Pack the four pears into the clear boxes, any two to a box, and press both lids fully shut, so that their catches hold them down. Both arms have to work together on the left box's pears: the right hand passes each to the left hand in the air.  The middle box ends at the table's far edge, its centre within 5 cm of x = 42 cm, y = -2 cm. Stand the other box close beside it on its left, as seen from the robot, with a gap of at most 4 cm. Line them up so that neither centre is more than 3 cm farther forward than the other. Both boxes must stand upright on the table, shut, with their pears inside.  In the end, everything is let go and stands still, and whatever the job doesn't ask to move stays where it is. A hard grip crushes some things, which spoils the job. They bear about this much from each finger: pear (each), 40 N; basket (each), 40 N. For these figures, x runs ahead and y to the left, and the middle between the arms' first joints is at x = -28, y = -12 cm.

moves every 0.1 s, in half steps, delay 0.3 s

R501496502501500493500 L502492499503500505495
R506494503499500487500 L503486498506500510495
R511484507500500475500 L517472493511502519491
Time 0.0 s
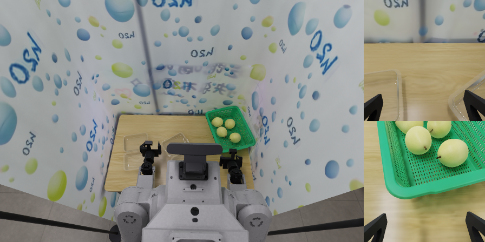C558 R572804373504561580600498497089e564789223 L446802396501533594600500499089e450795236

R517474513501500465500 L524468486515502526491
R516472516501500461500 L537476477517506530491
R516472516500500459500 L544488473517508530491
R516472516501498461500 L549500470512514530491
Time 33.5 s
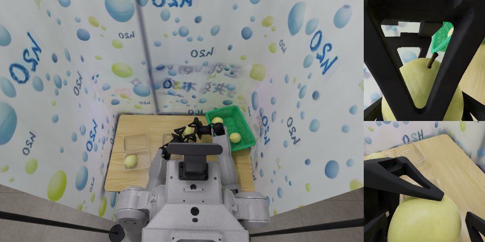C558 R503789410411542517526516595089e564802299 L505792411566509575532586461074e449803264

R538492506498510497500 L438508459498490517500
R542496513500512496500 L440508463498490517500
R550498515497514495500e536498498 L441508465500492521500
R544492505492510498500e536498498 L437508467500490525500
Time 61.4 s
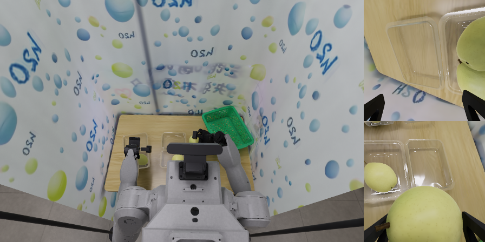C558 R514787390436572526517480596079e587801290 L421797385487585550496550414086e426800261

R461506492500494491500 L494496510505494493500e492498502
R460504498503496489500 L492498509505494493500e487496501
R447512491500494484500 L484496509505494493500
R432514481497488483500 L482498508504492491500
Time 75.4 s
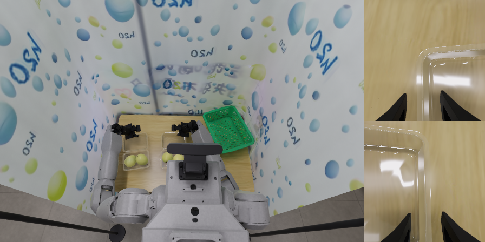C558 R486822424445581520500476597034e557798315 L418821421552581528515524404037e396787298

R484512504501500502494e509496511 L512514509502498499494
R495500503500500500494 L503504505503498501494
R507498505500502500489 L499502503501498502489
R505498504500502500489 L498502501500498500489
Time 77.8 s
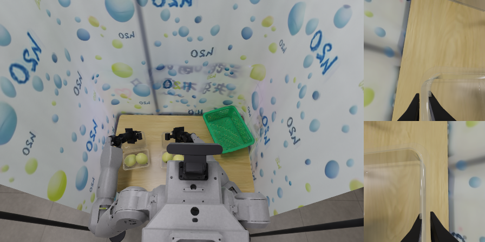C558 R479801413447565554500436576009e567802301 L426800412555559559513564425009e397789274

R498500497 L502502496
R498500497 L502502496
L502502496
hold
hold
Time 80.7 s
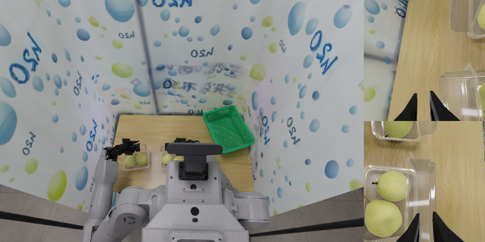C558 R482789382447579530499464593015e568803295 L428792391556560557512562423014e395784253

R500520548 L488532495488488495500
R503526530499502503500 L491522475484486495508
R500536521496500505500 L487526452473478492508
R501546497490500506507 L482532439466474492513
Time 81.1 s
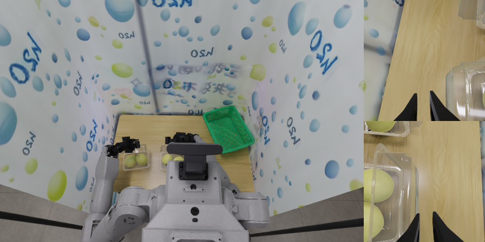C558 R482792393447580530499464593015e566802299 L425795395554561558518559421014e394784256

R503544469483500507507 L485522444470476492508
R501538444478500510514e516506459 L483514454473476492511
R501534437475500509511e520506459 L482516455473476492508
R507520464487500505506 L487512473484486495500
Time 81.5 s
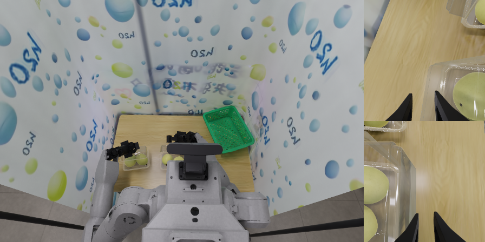C558 R482798392443579523499471596020e565803297 L422801385549571552535538415028e396784251

R508528466487500505509 L487516473484486495506e496490484
R506534458482502508509 L484522468475480493506
R505530468485502506505 L485518474482484496500
R501532469489500504505e516500475 L490520478485486497500
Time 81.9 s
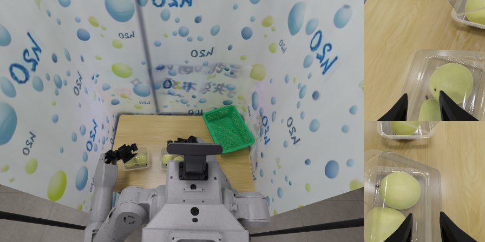C558 R481803382438578512499484599032e567803291 L420803379546575547546525415036e397783247

R501532474490500506505e520500479 L489526476482484496500
R509536479490502503500 L490528474482486496500
R511534487496504500500 L495528480487490498500
R504526491497502499500 L499524487493492499500
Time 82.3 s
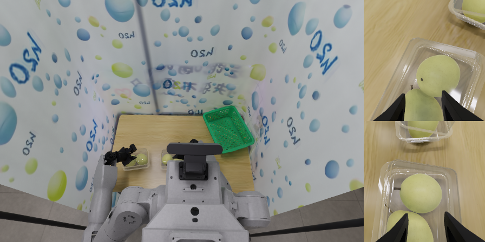C558 R480807374434575502498495600042e567804285 L418807373544580541556511418040e397782245

R503520494 L501520490496494500500
R503518498 L500520491497494499500
R503518498 L500518491497496499500
R504516500e515498498 L499516494497496502500
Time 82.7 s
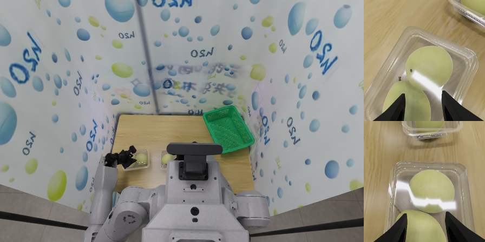C558 R481812371433574499499499600043e569804281 L418812370544582536561502421040e398782243

R505514502e516498500 L495516496
R508516502 L494516497
R508518502 L494518497
R506516503 L494516497
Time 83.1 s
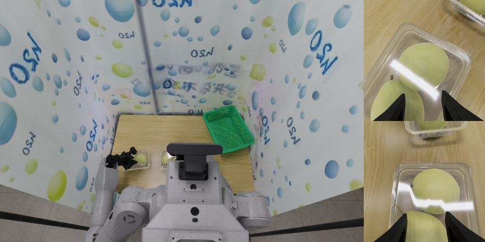C558 R481814370432573499498500600043e570804280 L419814368545582535562500422040e399782242

R506516503 L494516497
R506516503 L494516497
R506516503 L494516497
R506516503 L494516497
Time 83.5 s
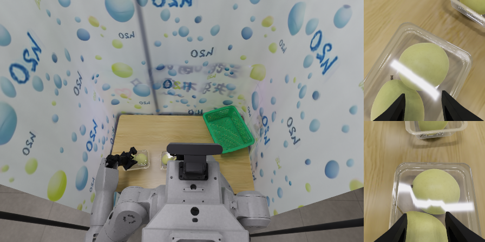C558 R481814370432573499498499600043e571804280 L419814368544582536562501421040e400782241

R506514503 L494516497
R506514503 L494516497
R506514503 L494514497
R506512503 L494514497
R506514503 L494516497
R506514503 L494514497
R506514503 L495514498
R506514503 L495514498
R506514503 L494514497
R506514503 L494514497
R508502493499502498528 L485502486499496503532
R506490483499502498528 L476492474499496503532
R505492468501500497528 L466494469503498505530
R500492468507498501515 L465494471507502508515
R499504482519498501508 L486508483514504513507
R500514500529500502500 L496518498522502518500
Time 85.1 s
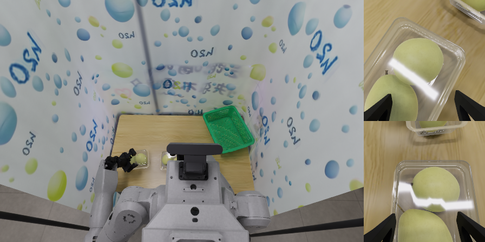C558 R481814368433574500500499600072e571804279 L417814365544582536563501422073e400781238

R500510509517500502500 L503512510515500510500
R500500512 L503504517
R500498537 L504504539
R501502562 L504508560497502499500
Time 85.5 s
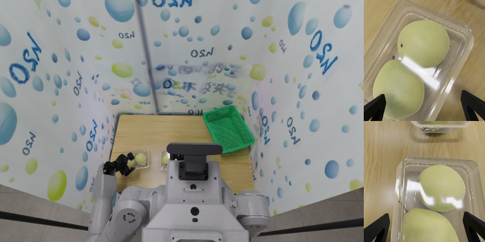C558 R481816366433573510499486599083e573804273 L413816363536582544561515422083e402779233

R505508582 L508510571497504499500
R508510587502506496500 L511512572498506501500
R509508568502506496500 L509510557
R510508570502506496500 L510510554497504502500
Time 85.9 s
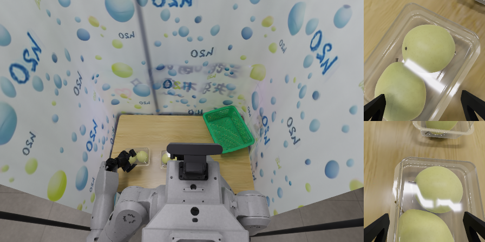C558 R481816371431572508497486599084e572804277 L415816372538581545560516421083e401782239

R509508573 L511514560496504500500
R509510568 L512516553
R515512574501506497500 L508514555496502500500
R514508577501506497500 L508514560497504502500
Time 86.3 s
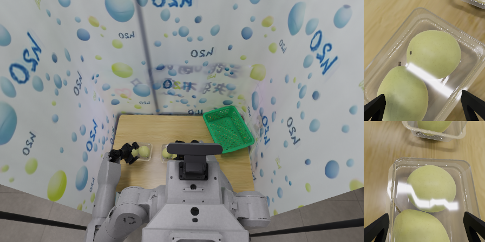C558 R481816384432572509498486599084e569804287 L418816384539581544556517419083e398785252

R511508568501506497500e499490551 L507514553497504502500
R513508571502506496500e499488556 L506512554497504502500
R516508576 L509514561496504500500
R513508568 L508514555
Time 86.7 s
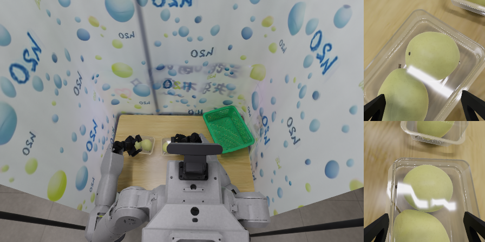C558 R481816398431572510499486599084e566802299 L421816398541581543553517417083e396788268

R511508572501506497500 L508512555497502502500
R510508575 L510514559497504502500
R511508568 L510514554497504502500
R512508569500506496500 L508512555496504500500e499494563
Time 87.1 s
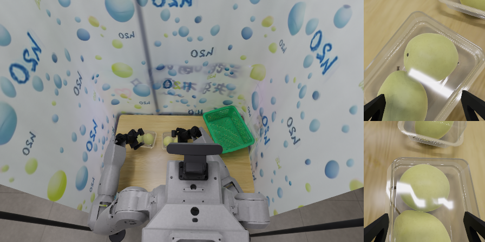C558 R482816409431572510499485599084e565800308 L424816410542581541550517415084e396788281

R511508572 L509514561496504500500e502492568
R510508566 L507514553
R512508569 L507514553
R513508571 L513514559497500502500
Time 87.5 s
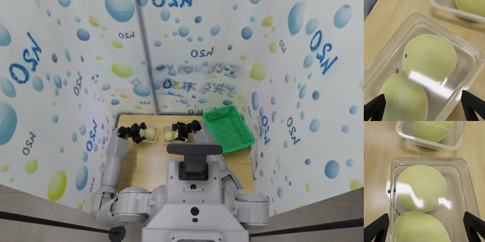C558 R482816420431572511500485599084e562797317 L427816421544580540547517413084e397788292

R511508565 L514514554
R512508558 L512514546
R509508548 L510514538
R509506543 L508514535
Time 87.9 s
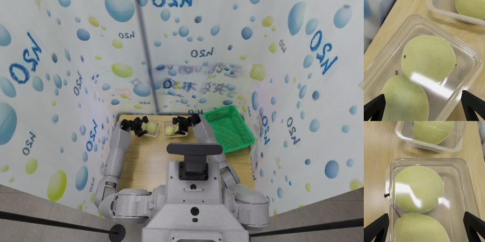C558 R483816433432572511500486599084e559793326 L429816433544581539546517413084e399787304

R507508537e505482529 L506514527
R508508530e507486524 L505514520
R511506524 L502514512
R511508519 L503514510
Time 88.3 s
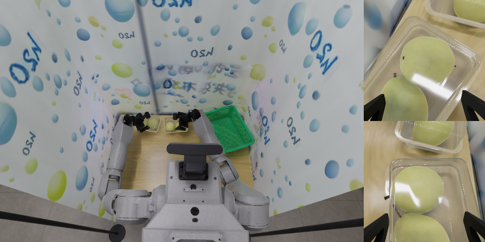C558 R483816442432572511501486599084e557789334 L431816442545581539546516413084e402786313

R509508520 L503514510
R509508520 L503514510
R507508521 L503514510
R507508521 L504514511
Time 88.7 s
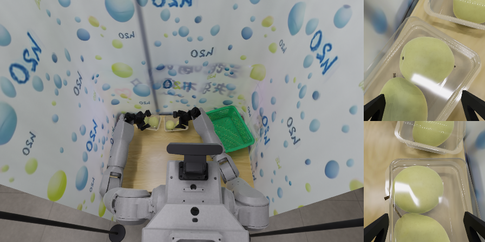C558 R484816444432572511501485599084e558787337 L432816444544581539546516413084e403786316

R508508514 L503514505
R507508508 L502514499
R506508506 L500514496
R507508505 L500514496
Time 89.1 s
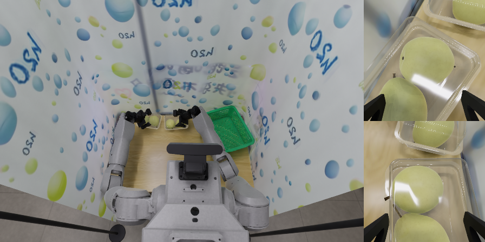C558 R484816447432573511501485599084e557785339 L433816447544581539546516413084e404785318

R507506505 L500514496
R507508505 L500512496
R506506503 L500512496
R505506502 L500512496
R503506501 L500512496
R505506502 L500512496
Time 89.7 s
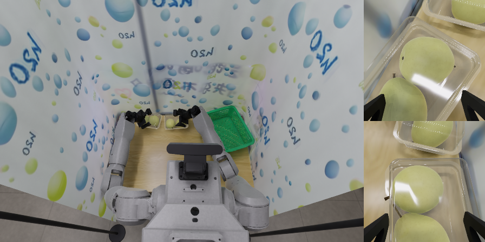C558 R484817448432573512501485599084e557785339 L433816447544581539546516413084e405785319

R504506500 L500512496
R504506500 L500512496
R504506500 L500512496
R504506500 L500512496
R504506500 L500512496
R504506500 L500512496
R504506500 L500512496
R503488498 L501494493
R504468495 L500476491
R500434479 L502440476
R490402462 L504408463
R477408447506496506500 L501412453
R473434437506496506500 L499436445
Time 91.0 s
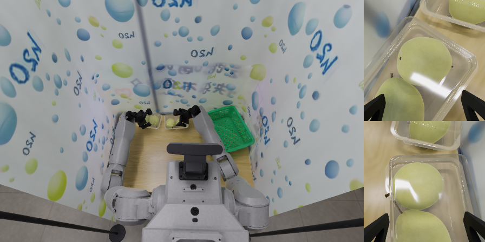C558 R486814446435575512504487599084e558786338 L434814444544582536547513413084e403785317

R471460424500494504500 L505462433
R476476417498494504505 L513480426500502500506
R478476421500496504505 L513482426500502500506
R475474420503496505500e524522457 L512480424
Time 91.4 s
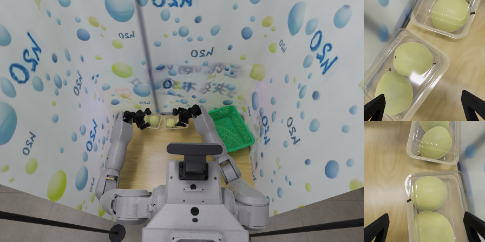C558 R484802438435574514504485599084e561789334 L434802436543582538547516413084e398785311

R479478443502496503500e519512473 L505484451
R482476448500496504500 L503482457
R486472451 L505480456
R481468446503494505500 L507472455
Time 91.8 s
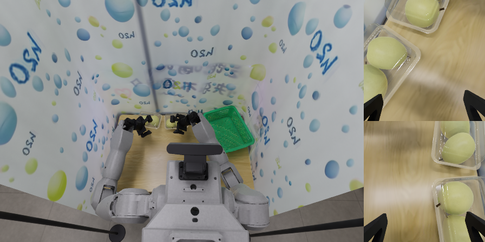C558 R481802423435575513504486599088e564793325 L438801421543583536546514413089e395786299

R480476452500494504500 L505482460
R484480459500496504500 L504482470e508508473
R486478471502496503500 L501482481e511510482
R488476475502494503500 L503480489
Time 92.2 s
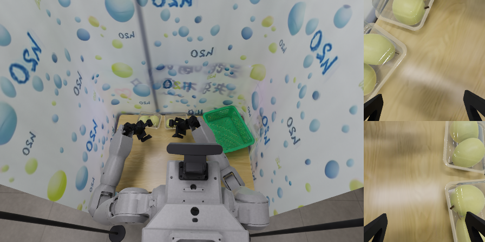C558 R479800415435575513504486599088e566796320 L439800412543583536546514413089e394787291

R487474477500496504500 L508482486
R487474477501496506500 L505482484
R486476476501494506500 L501480486
R488478475500494504500 L500480488
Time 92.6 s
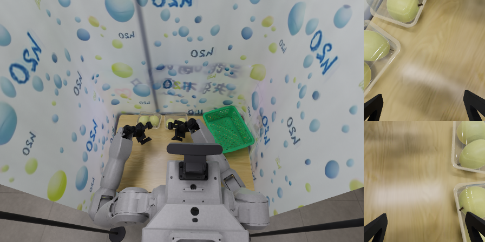C558 R479799411435575514504486599088e567797317 L439799408543583536546514413089e395787288

R486476476 L500480488e513508490
R487476482 L501480493e513508495
R489478485500496504500 L503484501
R490480490500496504500 L504486500
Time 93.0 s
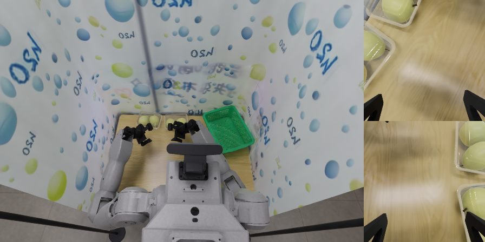C558 R478798409435575513504486599088e567797316 L439798405543583536546514412089e395788286

R490480490500496504500 L501484502
R490482490500496504500 L501484502
R490480490502496503500 L499484503
R492484493 L499488503
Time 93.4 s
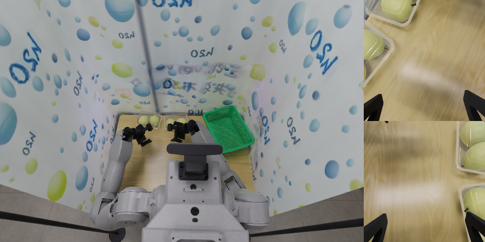C558 R478798408435575513504486599088e567797316 L440798405543583536547514413089e396789285

R494490494 L499492503
R497496499 L500494500
hold
hold
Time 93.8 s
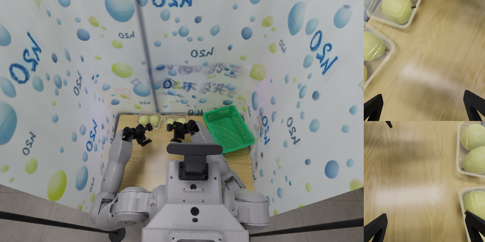C558 R477796407434574513503485599088e567797316 L440797405543582537547514413089e396789285

hold
hold
hold
hold
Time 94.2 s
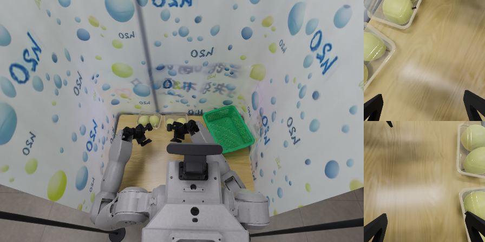C558 R477796407434574513503485599088e567797316 L440796405543582537546515413089e396789285

hold
hold
hold
hold
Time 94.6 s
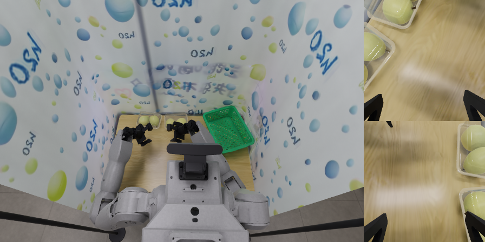C558 R477796407434574513503485599088e567797316 L440796405543582537546515413089e396789285

hold
hold
hold
hold
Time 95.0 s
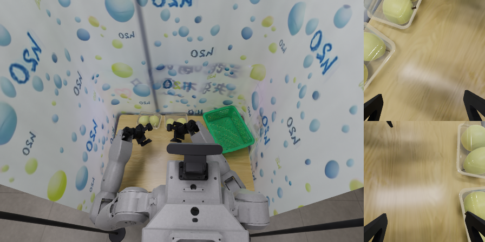C558 R477796407434574513503485599088e567797316 L440796405543582537546515413089e396789285

done
